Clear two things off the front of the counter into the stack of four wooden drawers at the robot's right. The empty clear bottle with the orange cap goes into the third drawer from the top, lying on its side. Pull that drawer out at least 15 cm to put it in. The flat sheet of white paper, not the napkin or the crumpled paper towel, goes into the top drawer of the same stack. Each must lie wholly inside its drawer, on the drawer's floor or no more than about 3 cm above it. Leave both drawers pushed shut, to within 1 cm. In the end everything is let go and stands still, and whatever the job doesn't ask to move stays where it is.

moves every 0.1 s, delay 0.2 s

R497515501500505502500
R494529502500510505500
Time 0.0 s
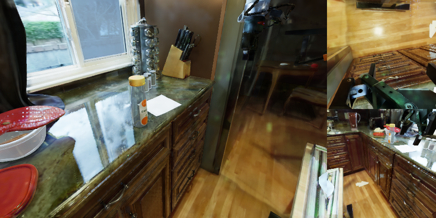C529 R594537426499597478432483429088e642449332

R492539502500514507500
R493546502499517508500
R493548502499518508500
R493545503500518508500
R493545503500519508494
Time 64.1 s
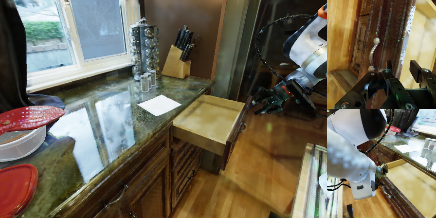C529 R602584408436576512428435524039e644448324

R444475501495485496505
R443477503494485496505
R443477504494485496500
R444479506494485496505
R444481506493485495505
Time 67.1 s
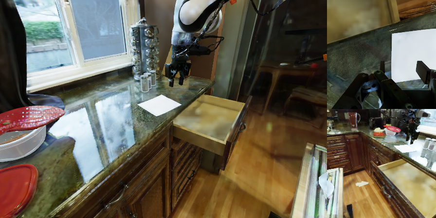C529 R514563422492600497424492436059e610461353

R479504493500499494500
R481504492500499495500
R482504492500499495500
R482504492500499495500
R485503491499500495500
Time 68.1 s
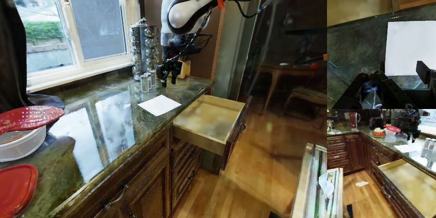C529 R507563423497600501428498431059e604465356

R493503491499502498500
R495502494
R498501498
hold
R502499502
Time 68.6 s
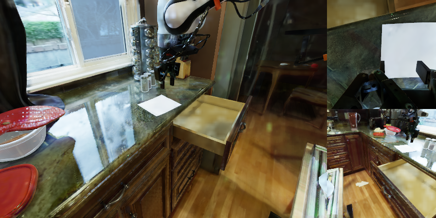C529 R505564420499600500426499432059e602466356

R502499501
hold
hold
hold
R506513503
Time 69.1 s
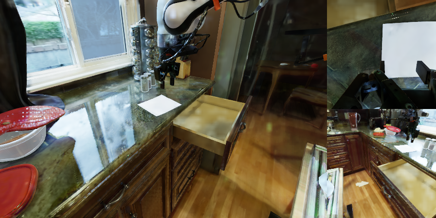C529 R505564421500600500426499433059e602466357

R511525508
R514534511500501500500
R512532510
R508530507
R504526503
R502523501
R501520501
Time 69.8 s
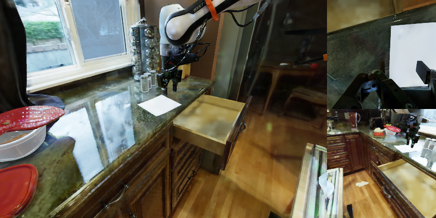C529 R508574423501600499424500435059e601468359

R502514501
R502512501
R502511501
R502512501
R502512502
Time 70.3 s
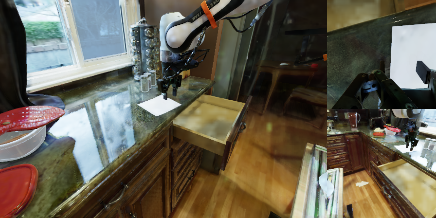C529 R508579423501600499425500434059e600470360

R502513502
R501512502
R501510501
R501507501
R502505501501498502460
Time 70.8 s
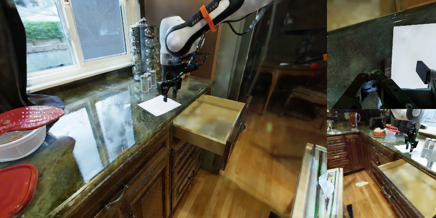C529 R508583423501600499425500434059e599471361

R502503501501498502460
R502503501501498502460
R504504500501499501460
R505506499500499500463
R504506497500499501472
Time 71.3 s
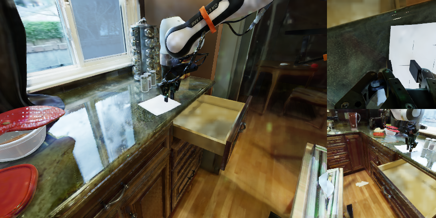C529 R508582424500600500425500434029e599471361

R502507494499499501481
R501507493499499501491
R501506493499499501492
R501506493499499501492
R501506493499499501492
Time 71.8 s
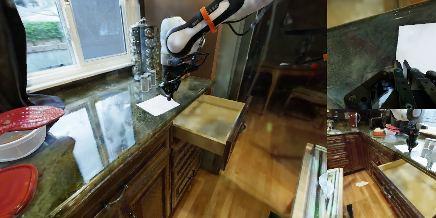C529 R508582425500600500425500434009e599470361

R501506493
R501506493
R501506493
R501506493
R501506493
R501506493
R501506493
R501506493
R501506493
R501506493
R501506493
R501506493
R504482492
R507459490499498501492
R513437487499497500492
R520421485499496500492
R526415482498495501492
R530416480498494501492
R537426478498493501492
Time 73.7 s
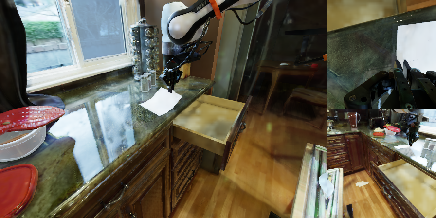C529 R511564424500600502427501432009e605464355

R541435477498493501492
R547457476497493500492
R552475475497493500492
R550489477497493501492
R552498477498494501492
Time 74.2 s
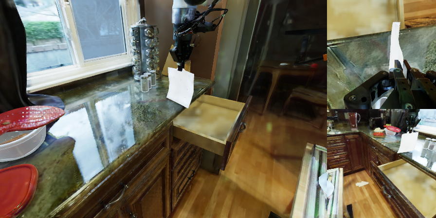C529 R523542418501600501433501426009e616455345

R552502478498494501492
R552503478499494502492
R540502482500495503492
R539506483500495504492
R539511484500495504492
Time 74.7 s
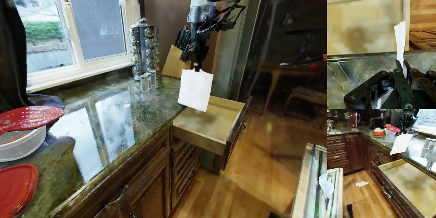C529 R540543412503600499439501421009e626451336

R538513485500495504492
R532523490500497503492
R524531494500498503492
R517536496500498503492
R512541500500499503492
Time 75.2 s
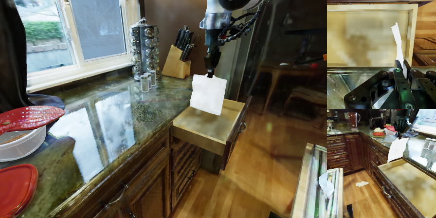C529 R551550408503600499443501418009e633449330

R508543503500499503492
R506545506500500503492
R503534507
R505533512
R507533517
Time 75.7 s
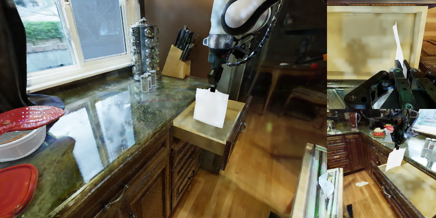C529 R555567408502600500443501418009e631449332

R509537521
R513538526
R515538530
R517536533
R512525527
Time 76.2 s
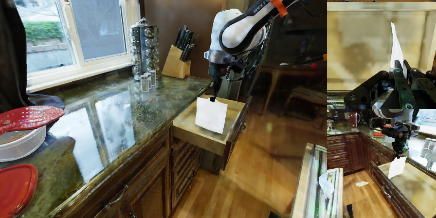C529 R558579413501600499443500418009e627451338

R512524528
R511524530
R512527535
R509522531
R510525533
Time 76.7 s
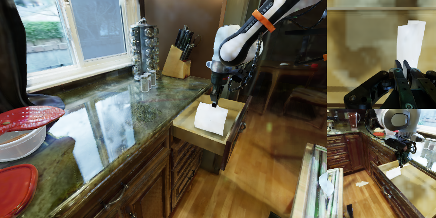C529 R565590421501600499443500418009e623454347

R510527535
R512530538
R509524532
R509525533
R509527534
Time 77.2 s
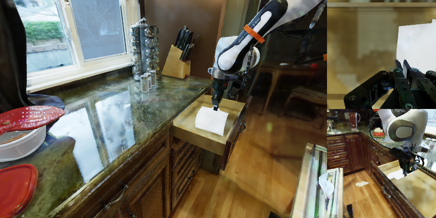C529 R571600431501600499443500418009e619458356

R510527535
R508524532
R507522529
R505519525
R503516523
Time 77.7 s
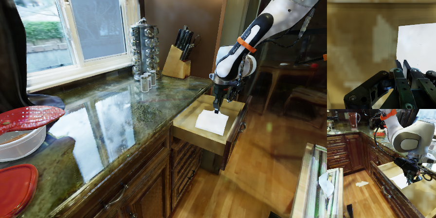C529 R576610439502600499443500418009e616464365

R502513520
R500508517
R500506515
R500505515
R501505515
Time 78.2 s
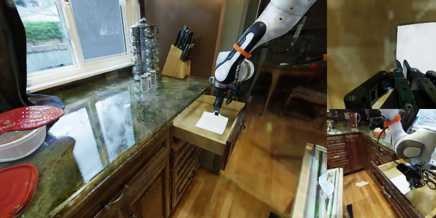C529 R579616444502600499444500417009e615468370

R502506515
R502506514
R502506514
R500504512
R499503511
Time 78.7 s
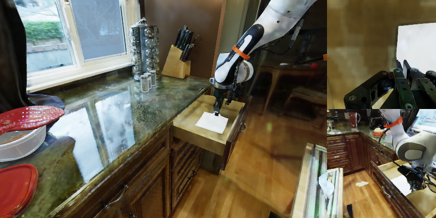C529 R580617446502600499444500417009e615470372

R498501510500500502527
R498500509500500502527
R498499509500500502526
R498499508500501502517
R499500507500501502508
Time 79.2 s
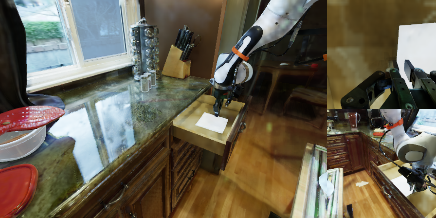C529 R580619447502600499444500417023e614471373

R499500504
R499501502
hold
R498500499
R498499498
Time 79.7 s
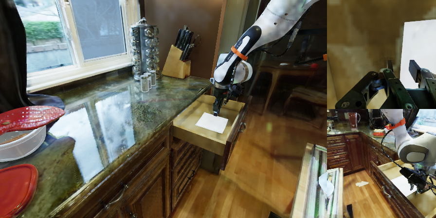C529 R580618449500600499443499418036e615471374

hold
hold
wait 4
R505477499
R509456498
R515436493500500500492
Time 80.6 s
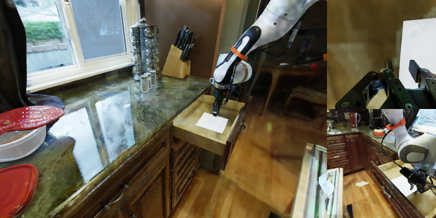C529 R580618449499600499443499418036e615471373

R521424485500499499492
R527423475500499499486
R531427467500499499492
R535446457499499499489
R537463452499499499495
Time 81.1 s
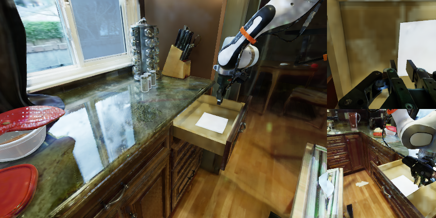C529 R583598450499600500443499418023e621462363

R534478453
R533489451
R532494450
R533496449
R534496450502499499491
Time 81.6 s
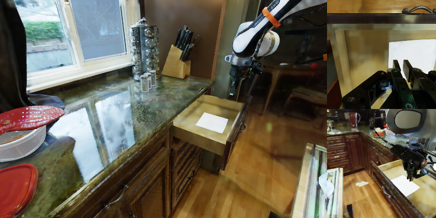C529 R593586435499600498443498418015e630452346

R534495451503499499491
R534495452503499499493
R534496452503499500500
R533498452503499500500
R531499456504499500500
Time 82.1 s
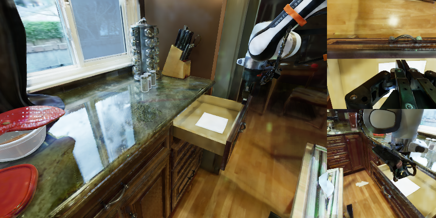C529 R603586418500600496443497418005e637449333

R525511463504499501490
R519522470505499502495
R513535479505499503500
R508544485504499503500
R503539491503499503500
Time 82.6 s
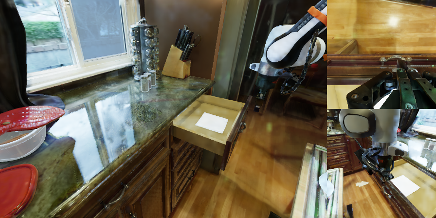C529 R611591406498600500443499418000e641448326

R499543494502499503500
R497546497502499503500
R498541497502499502500
R500545497502499501500
R501547498503499501500
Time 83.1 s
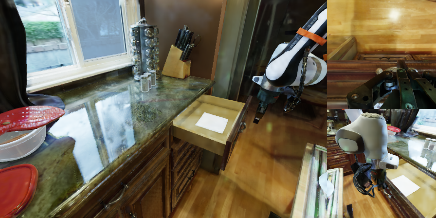C529 R610606403493600503443498418000e635450336

R500541501503499501500e453524551
R494533507503498501500e461522543
R489525510e469519535
R487518514
R487511517502499500500
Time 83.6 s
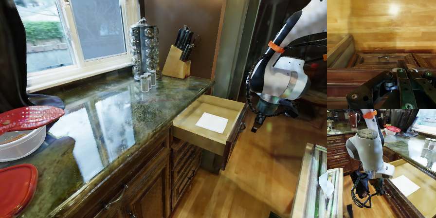C529 R610615402489599505443498418000e625454348

R488506517
R489503516
R490502515503500500500
R490501514
R486501517503500501500
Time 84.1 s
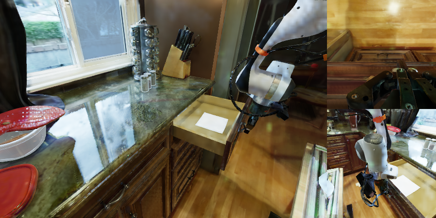C529 R604619406488599505444498417000e620457354

R483500519503500501500
R478500523504500502500
R474500526504500502500
R466500531504500503500
R460500535505500504500
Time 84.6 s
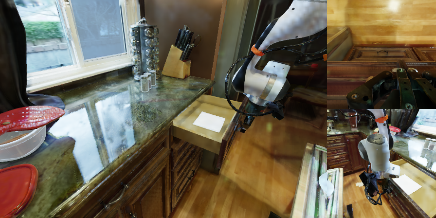C529 R599619409486599507444498417000e618458356

R467500531504501503500
R464500532504501503500
R462500534505501503500
R461500534505502504500
R457500537505502504500
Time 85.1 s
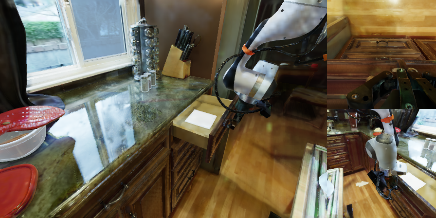C529 R588619416482598509445498417000e615461360

R455500538505502504500
R456500537505501504500
R455500538505502504500
R454500538505502504500
R455500537505502504500
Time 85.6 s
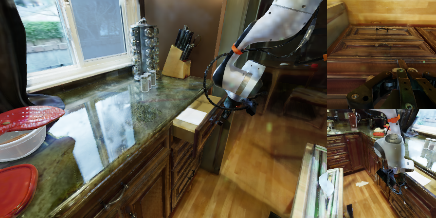C529 R574619426476596513445497417000e611465364

R457500536505502503500
R460500534505502503500
R466500530505501502500
R471500526504501502500
R475500523504501501500
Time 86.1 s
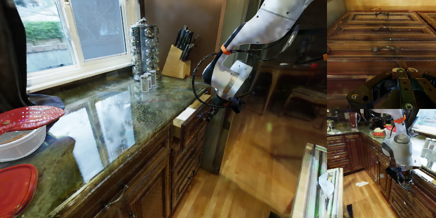C529 R561619435471594516444497417000e608470368

R480500520504501500500
R483500518503501500500
R485500516503501500500
R487500515503501500500
R488500514503501499500
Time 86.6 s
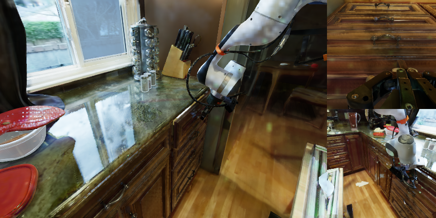C529 R555619439469593517444497417000e606472369

R488500514503501499500
R489500514503501499500
R489500513503501499500
R491500512503501499500
R493500511503501499500
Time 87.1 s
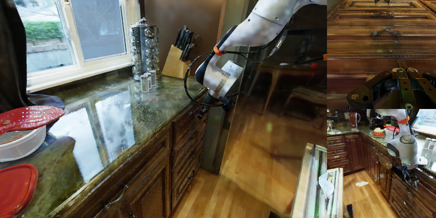C529 R553619441468593518444497417000e605474370

R495500510503501499500
R496500509
R496500509
R496500508
R496500508
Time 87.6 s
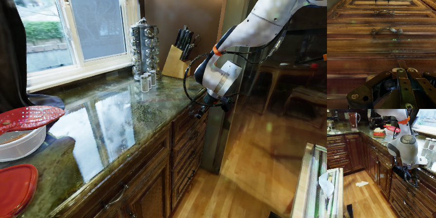C529 R552620442468593518444497417000e604474371

R497499507
R497498506
R497497505
R497497505
R497497505
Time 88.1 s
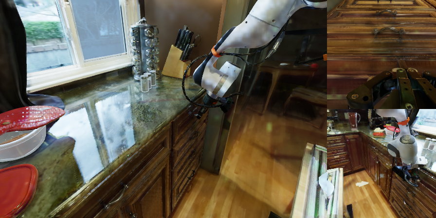C529 R551620442469593520444499417000e603475371

R508491497500500500514
R519485490500500500509
R523483487500500500506
R533466478500499501540
R541451468499498501540
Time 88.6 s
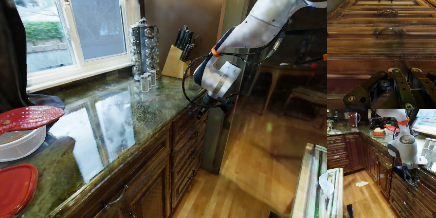C529 R553619443470593522443500418009e605473369

R540449466498498500540
R535452464498498500540
R527467466496498500540
R520483468495498500540
R516494472495498500540
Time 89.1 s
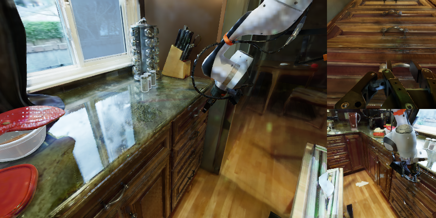C529 R561604441469592525442503418047e611465362

R514500475495498500532
R512502478496498500524
R511501479496498500515
R510499483497499500506
R508497488
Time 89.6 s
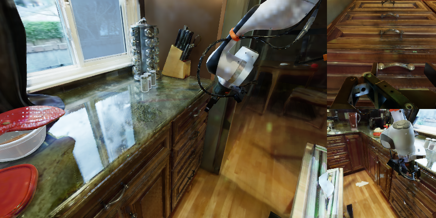C529 R562603438469592523443501418085e614461359

R505497493
R502498497
hold
R499502502
R498502502
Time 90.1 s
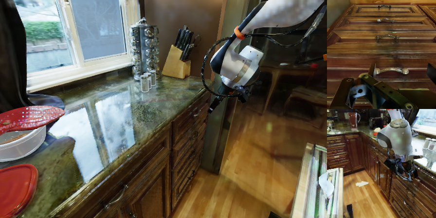C529 R565602434469593521443499418088e616459356

R498502502
R498502502
R498502502
R498502502
R498502503
R498502503
R499502503
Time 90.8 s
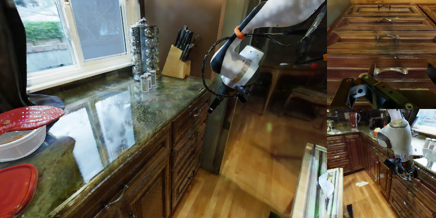C529 R565602433468593521444499417088e616459356

R499502503
R499502503
R499502502
R500501502
hold
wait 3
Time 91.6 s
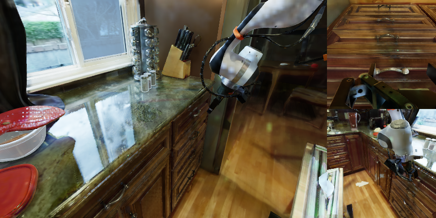C529 R564603434468593520443499418088e615460357

hold
hold
hold
hold
hold
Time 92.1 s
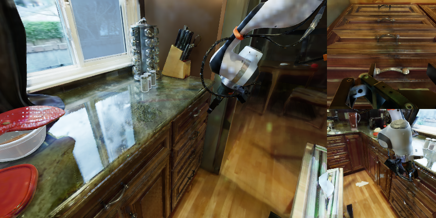C529 R564603434468593521443499418088e615460357

hold
hold
hold
hold
hold
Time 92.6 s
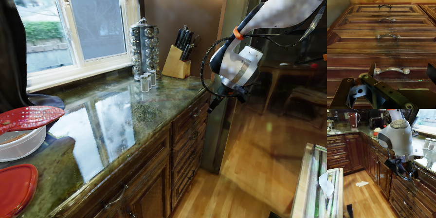C529 R565603434469593521443499418088e615460357

done
